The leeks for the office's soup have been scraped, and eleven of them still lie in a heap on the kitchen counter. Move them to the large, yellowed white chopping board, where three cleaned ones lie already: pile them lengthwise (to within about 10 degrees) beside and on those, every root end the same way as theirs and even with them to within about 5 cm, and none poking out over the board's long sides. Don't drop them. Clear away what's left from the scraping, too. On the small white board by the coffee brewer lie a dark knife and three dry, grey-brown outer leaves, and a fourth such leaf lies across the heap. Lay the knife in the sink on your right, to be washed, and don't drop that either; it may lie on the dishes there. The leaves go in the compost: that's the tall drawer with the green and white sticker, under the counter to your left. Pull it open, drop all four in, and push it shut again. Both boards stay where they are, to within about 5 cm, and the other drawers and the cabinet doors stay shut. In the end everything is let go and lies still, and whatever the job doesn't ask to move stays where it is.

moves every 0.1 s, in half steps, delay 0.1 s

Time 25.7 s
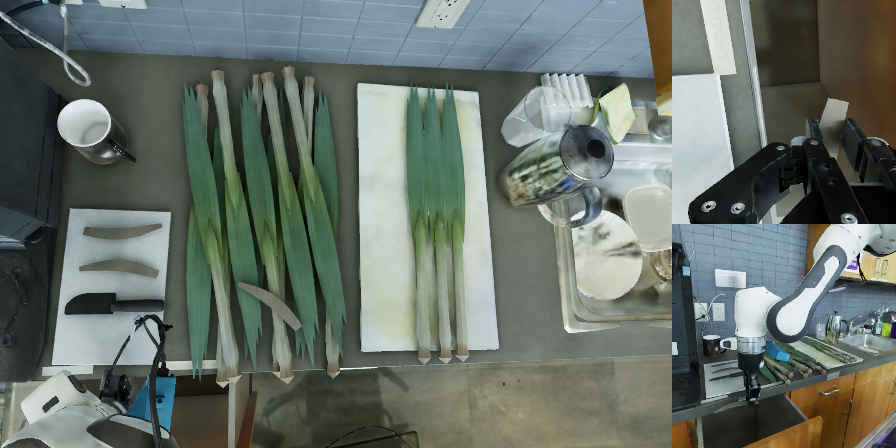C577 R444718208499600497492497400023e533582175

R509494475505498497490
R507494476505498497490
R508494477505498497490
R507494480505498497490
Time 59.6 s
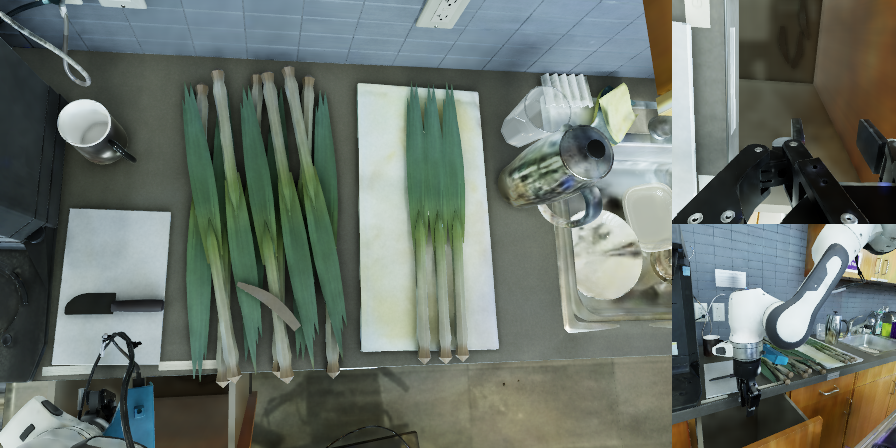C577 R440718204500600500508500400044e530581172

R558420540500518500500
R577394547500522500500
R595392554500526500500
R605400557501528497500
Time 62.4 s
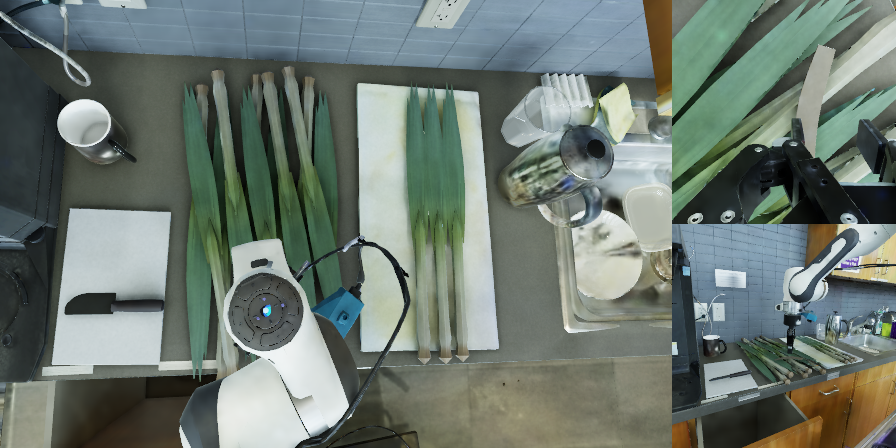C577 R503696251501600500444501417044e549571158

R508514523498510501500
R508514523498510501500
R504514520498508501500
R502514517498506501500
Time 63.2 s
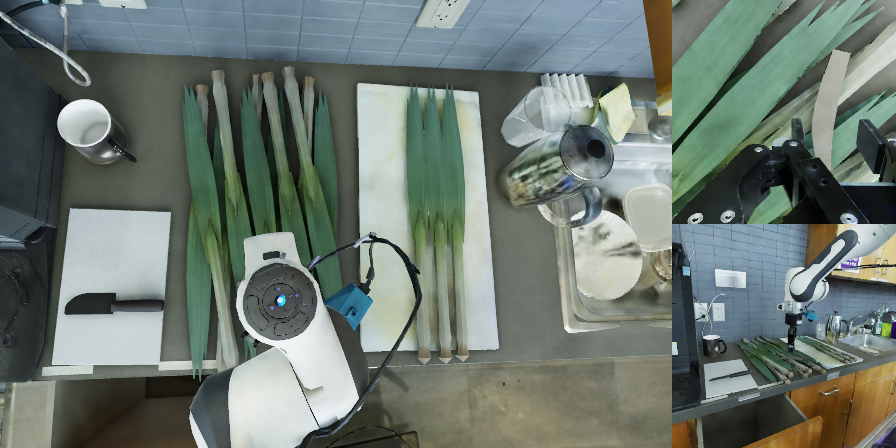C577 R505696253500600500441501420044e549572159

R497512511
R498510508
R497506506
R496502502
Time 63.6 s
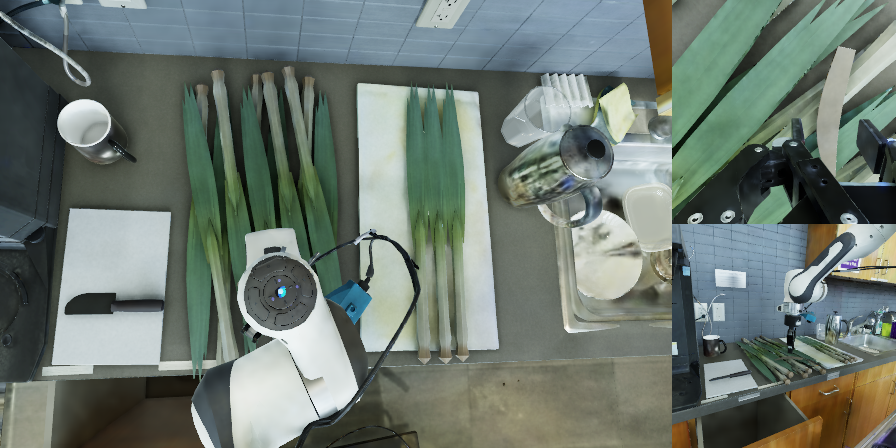C577 R505698255500600499439500420044e549572161

R497498499
R496496497
R499496498
hold
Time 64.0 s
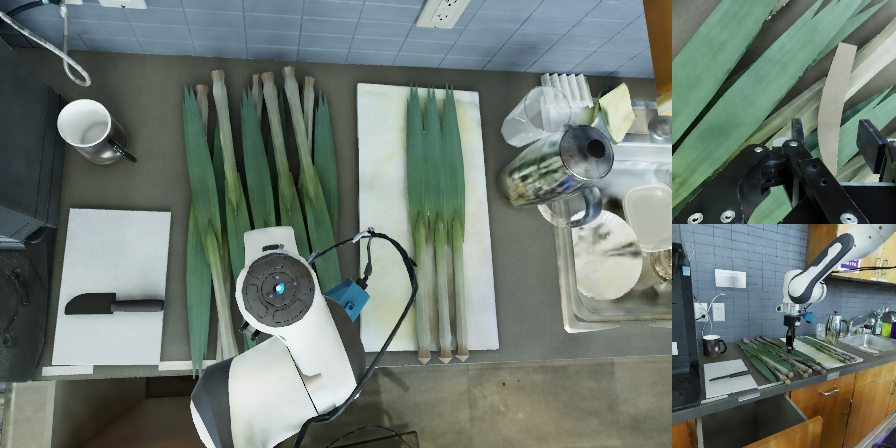C577 R505698255500600499440499420044e549573162

R504498498
R504498498
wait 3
R501502493500506500500
R499506489500512500500
R499518489500510500500
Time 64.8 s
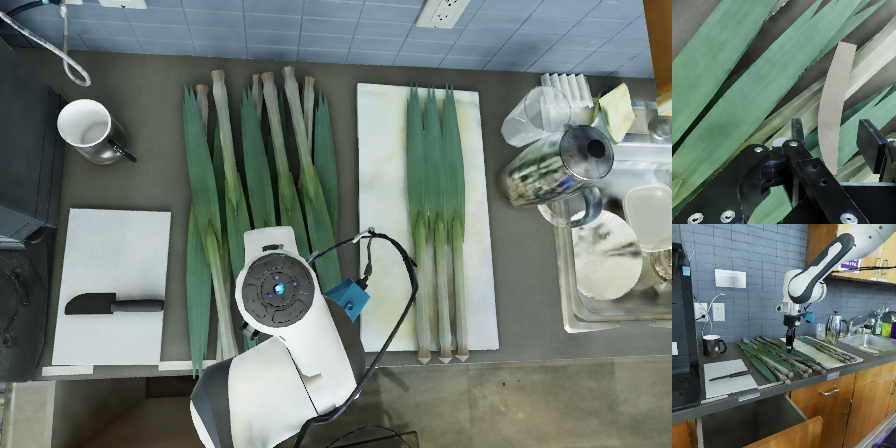C577 R505698255500600499438500422044e549573162

R499528489500506500500
R500534491
R499534494
R498532496
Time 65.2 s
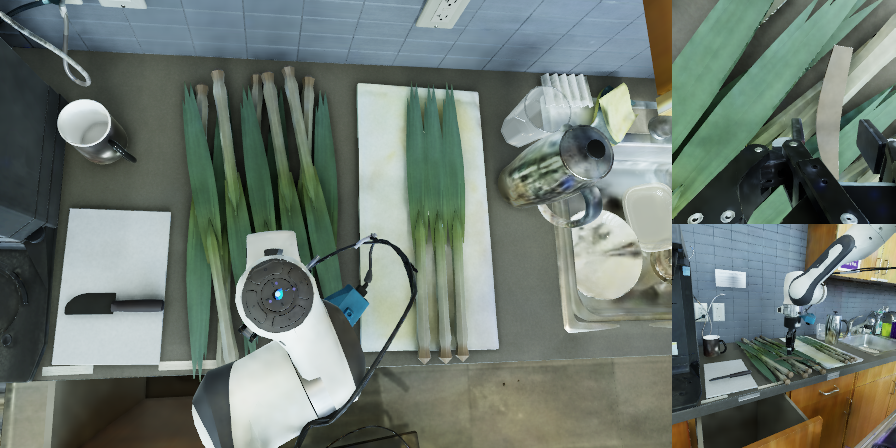C577 R505700254500600500436500423044e549573163

R496532497
R496532497
R496534497
R496530497
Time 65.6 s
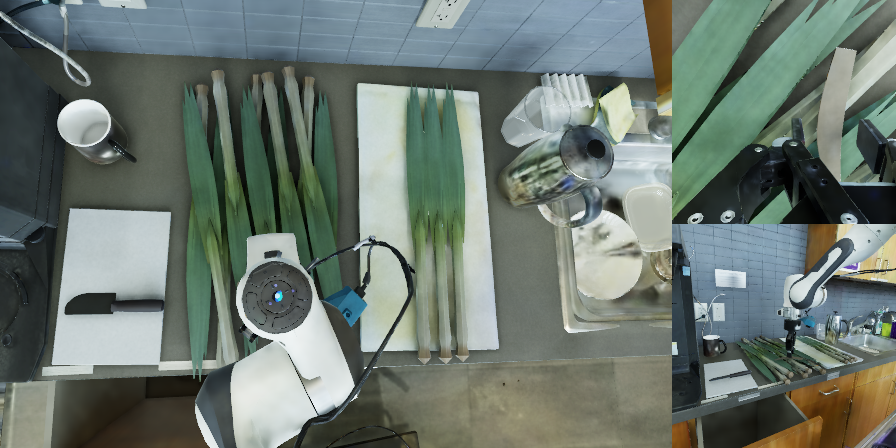C577 R505703254500600500436500423044e549573164

R499524498
R499518498
R499514498
R499512498
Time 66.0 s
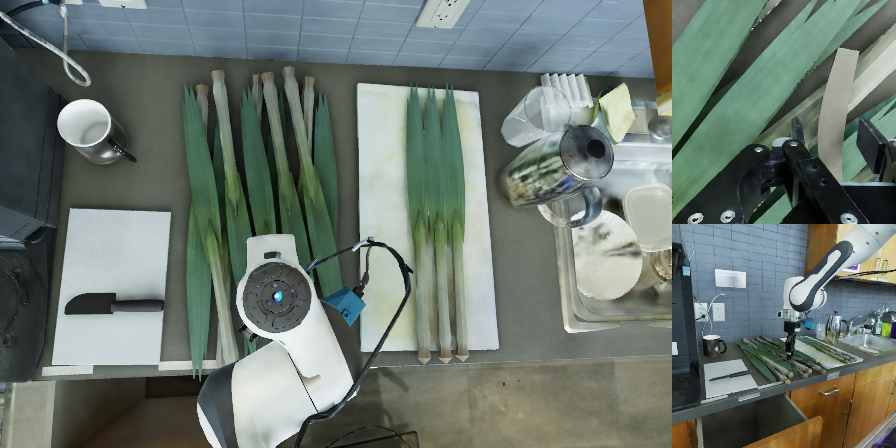C577 R505704254500600500436500423044e549574166

R499512498
R499512498
R500508500
R500506500
hold
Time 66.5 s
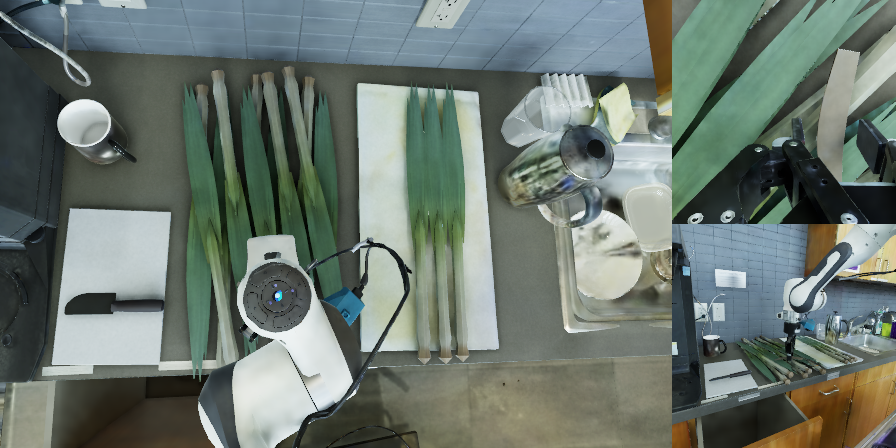C577 R505706254500600499436499423044e549574166

hold
hold
hold
hold
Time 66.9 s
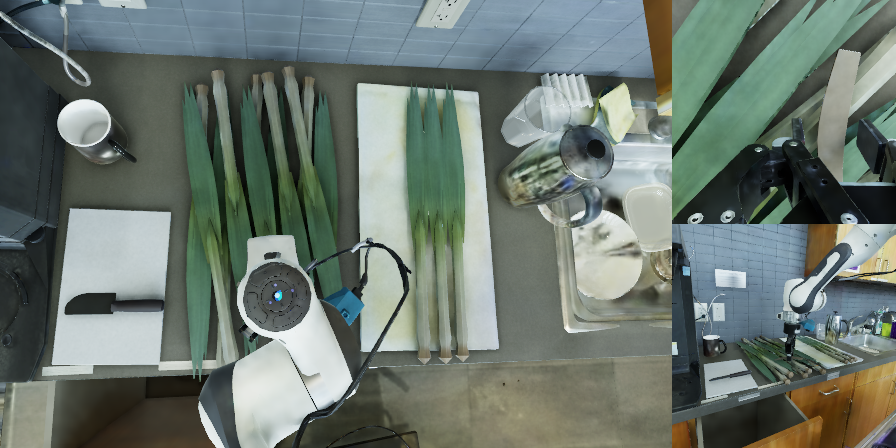C577 R505706254500600499436500423044e549574167

hold
hold
R500496500500500500460
R500496500500500500460
R500498500500500500460
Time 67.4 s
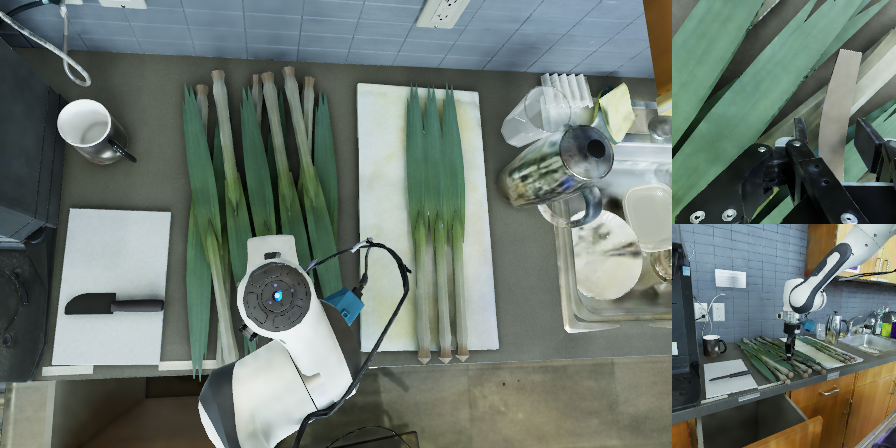C577 R505706254500600500436500424031e549574166

R496500493500500500469
R495502491498500501475
R495502491498500501475
R497502490498500501475
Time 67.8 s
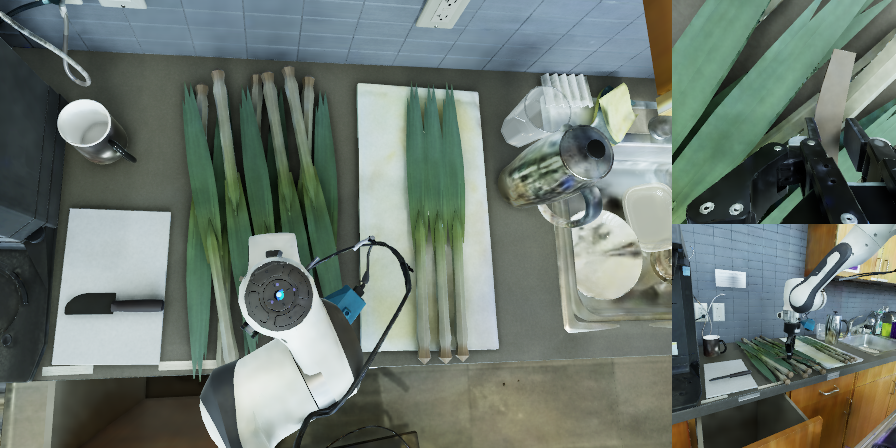C577 R505705255500600500436500424025e549574166

R498502492
R498502492
R498502492
R498502492
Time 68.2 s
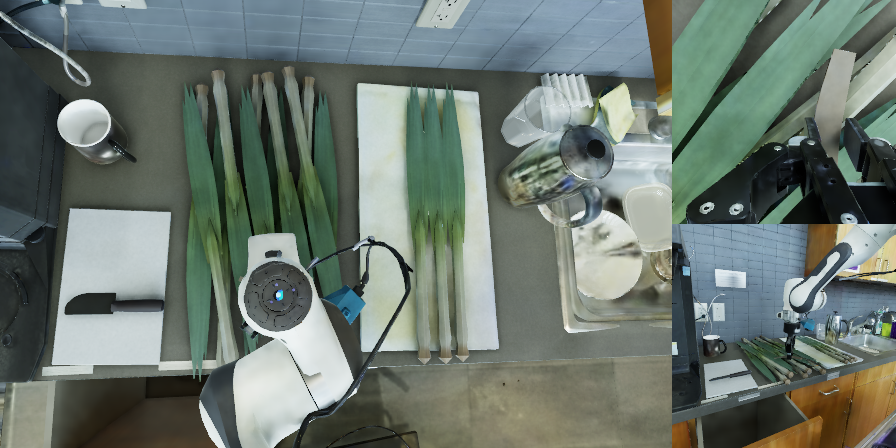C577 R505705255500600500436500423025e549574166

R498474492
R499446494
R483440473499494498490
R468436458502488499490
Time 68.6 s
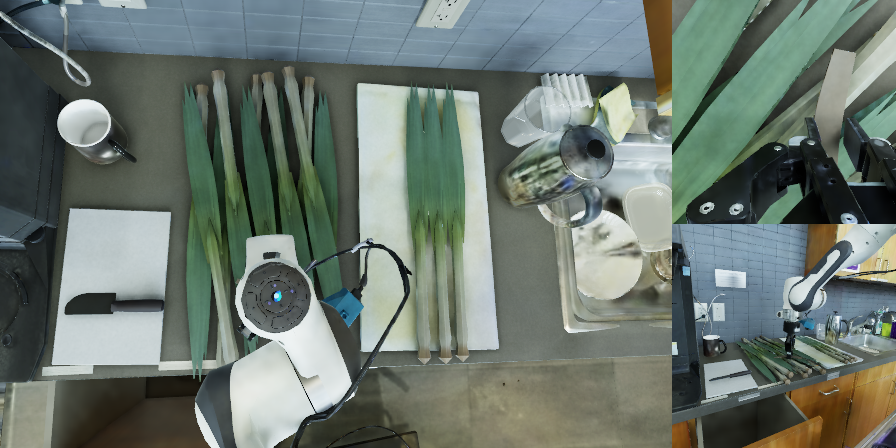C577 R503703252499600499435499424025e549573163

R460442451502484499490
R455454442502482499490
R456466440502480499490
R458474443502480499490
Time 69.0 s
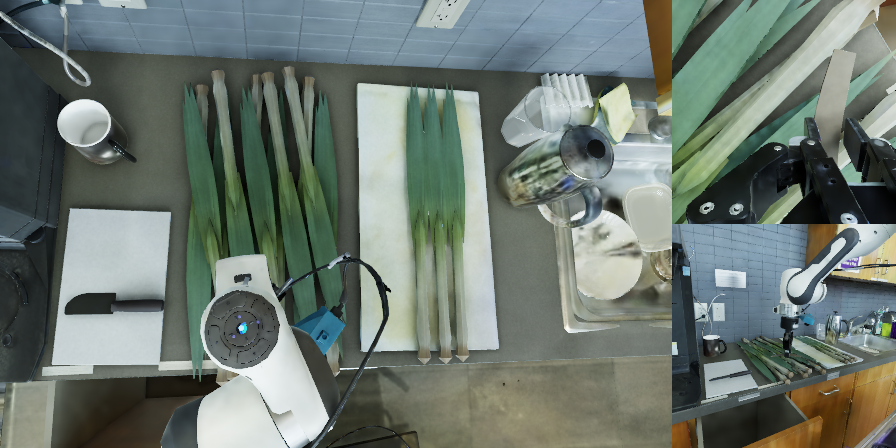C577 R494698243500600499441499419025e547571156

R456480444502480499490
R455484445504480498490
R453488446504480500490
R449494448503480501490
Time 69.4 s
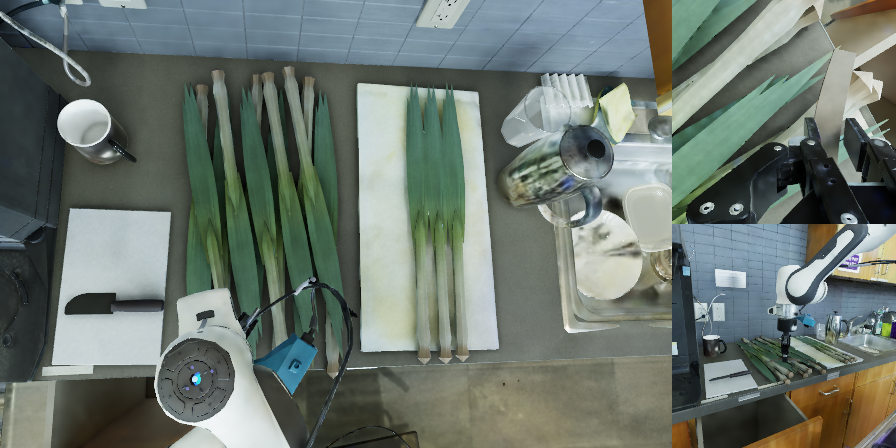C577 R485698231501600498449499414025e545570151

R448500449504482503490
R450502457505482502490
R448514462506484503490
R447524465506484503490
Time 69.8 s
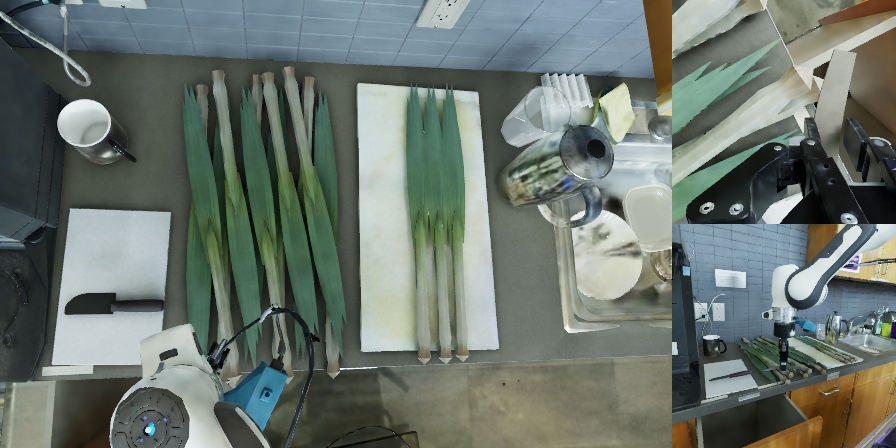C577 R477700220502600497458498409025e544570149

R449530468506486503490
R446542472505486504490
R446550475505488504490
R447552481505488504490
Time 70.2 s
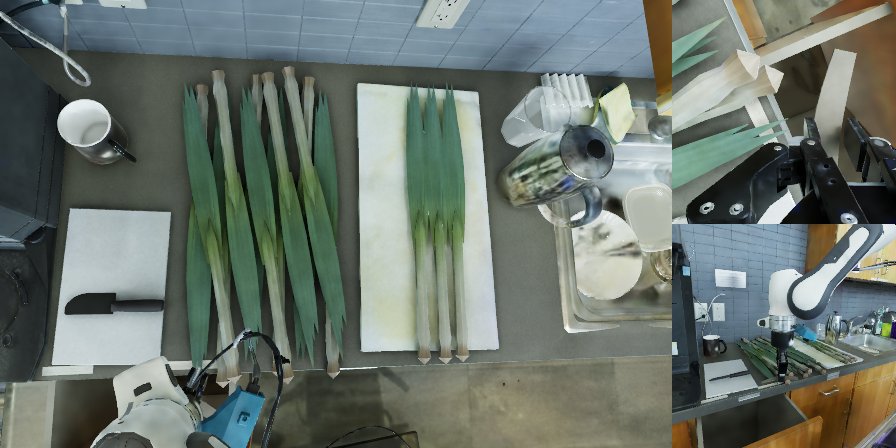C577 R471706211501600498465499406025e542571150

R455540492504492503490
R458534498504492503490
R461526503505494504490
R462522505505494504490
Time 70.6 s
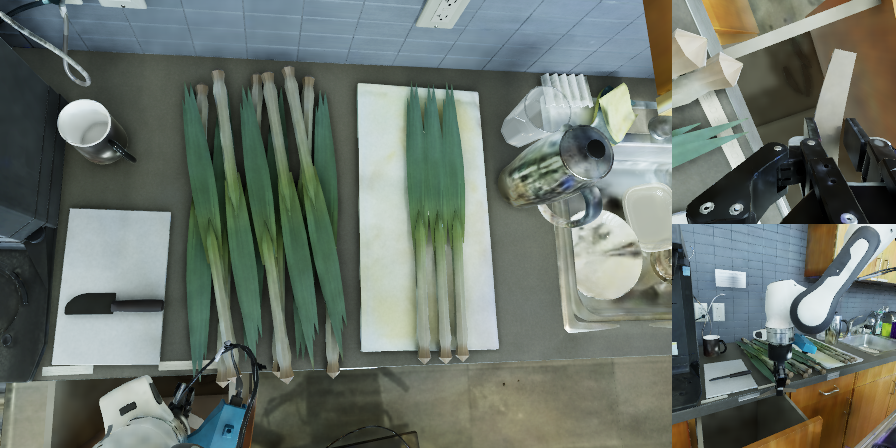C577 R467713206502600498469499405025e540572155

R464518508505494504490
R466514509505494504490
R468512513505496504490
R470508516505496504490
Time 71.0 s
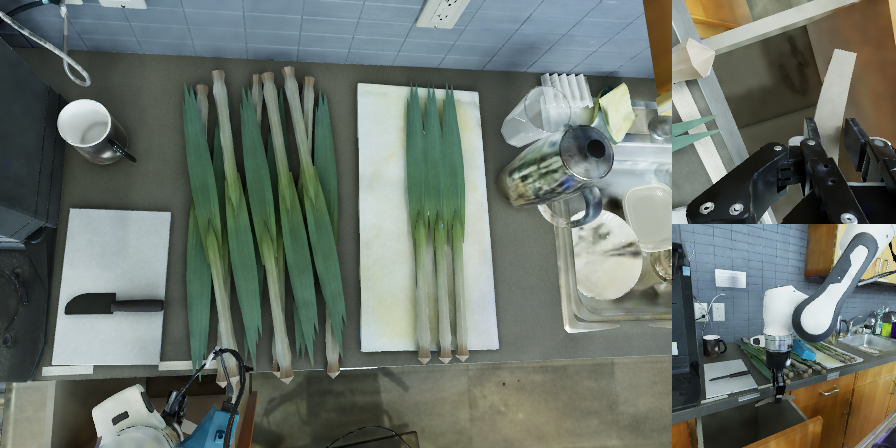C577 R464717203502600498471499404025e538573158

R471508518505498504490
R471508518505498504490
R472506520505498504490
R474502523505498504490
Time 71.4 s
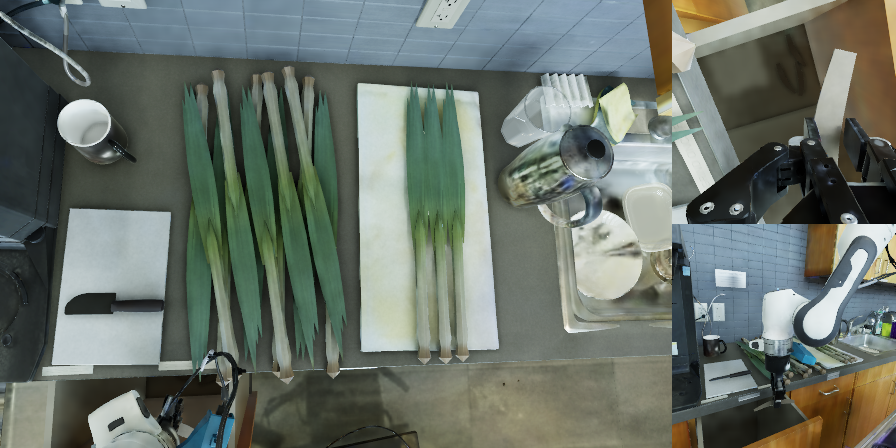C577 R463719201502600498473499404025e537574160

R476498527
R478496530
R479494532
R479494532
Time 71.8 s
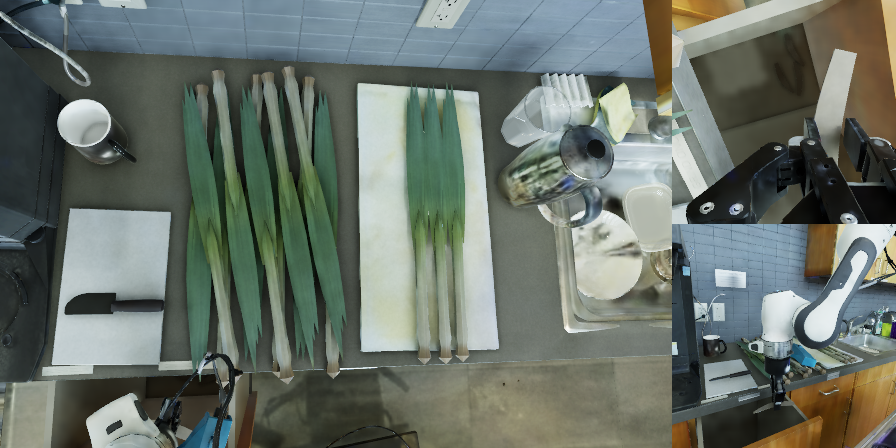C577 R462719201501600499473499404025e537575161

R483496527
R487498518
R493502508
hold
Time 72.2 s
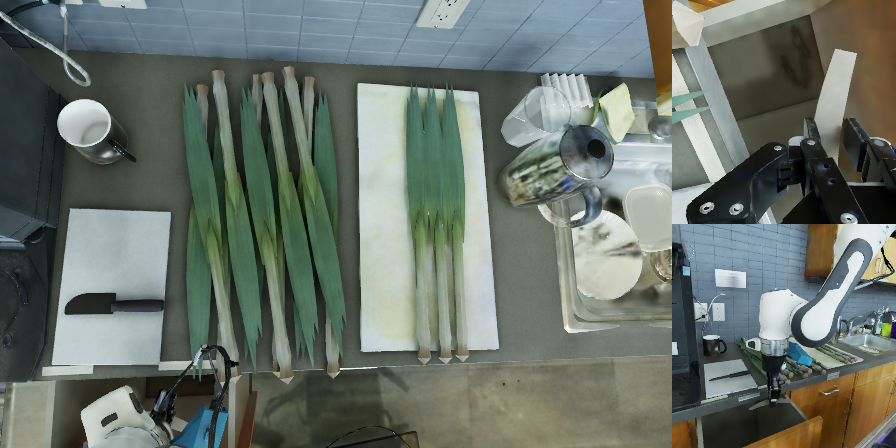C577 R460718204500600500473500404025e537575162

hold
hold
hold
R503498501
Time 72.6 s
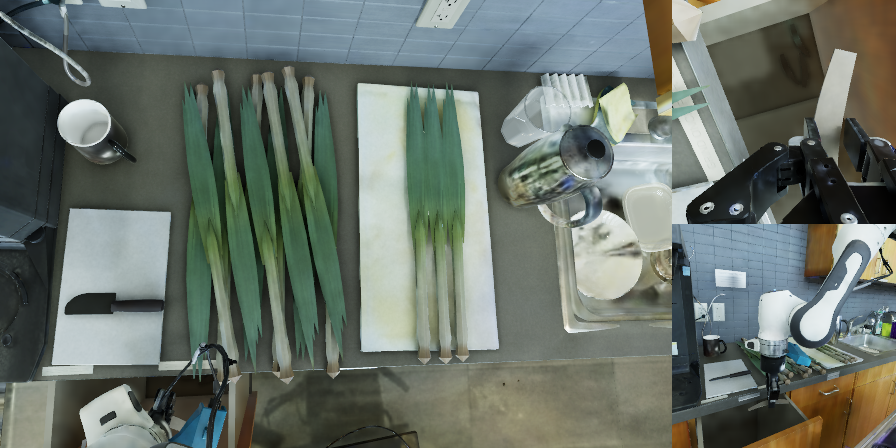C577 R460719204500600500473500404025e536575163

R503498501
R503498501
R503498501
R503498501
R503498501
R503498501500500500517
R503498501500500500517
R503498501500500500517
R503498501500500500509
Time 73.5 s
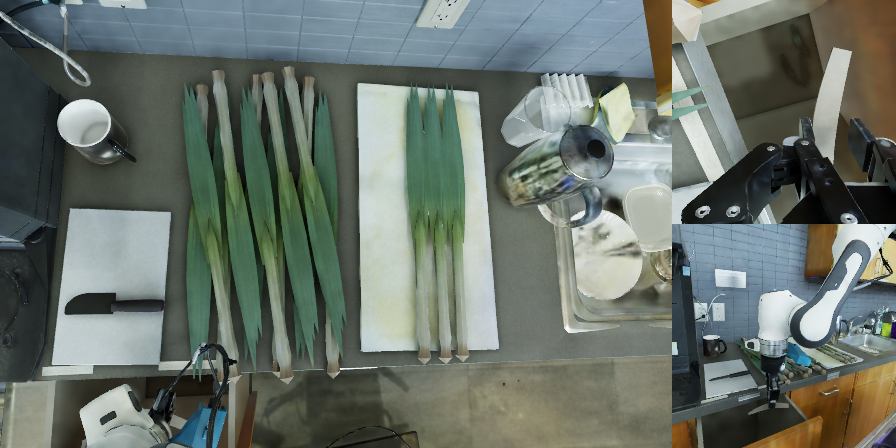C577 R460719204500600500473500404041e536575163

hold
hold
hold
hold
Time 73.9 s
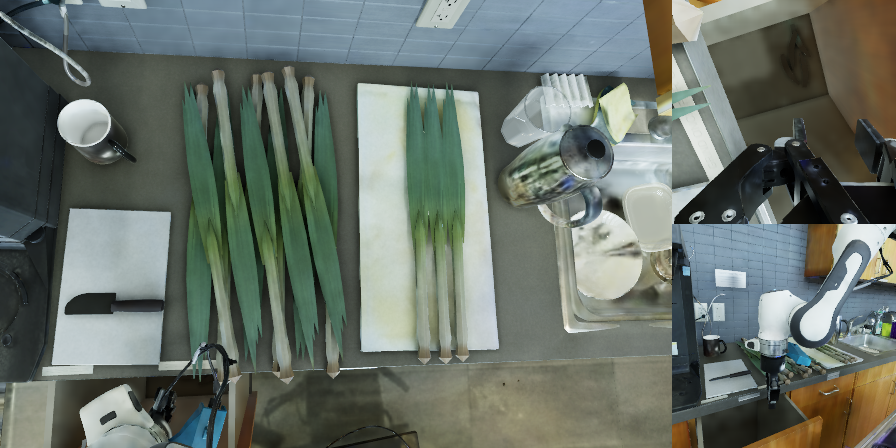C577 R460719204500600500473500404042e536575163

hold
hold
hold
R489498479509496500500
R476498460516492500500
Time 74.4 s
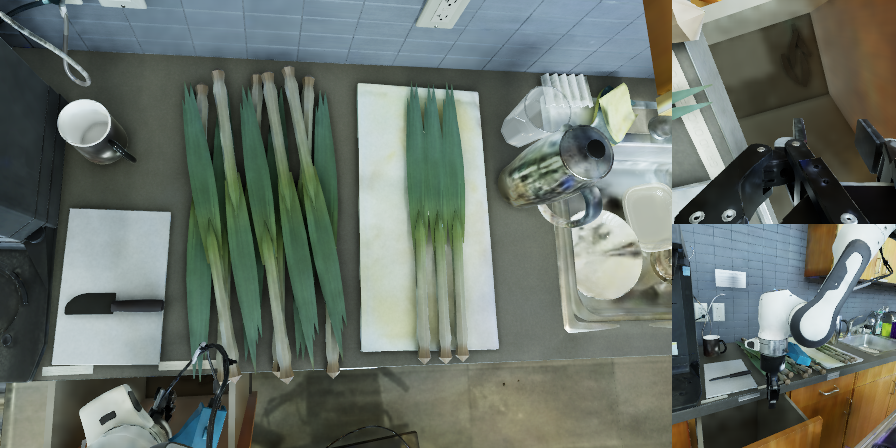C577 R460719204500600501473500404042e536575162

R461496437527490499460
R452496419533488498460
R456494426531490499462
R457492428532490501472
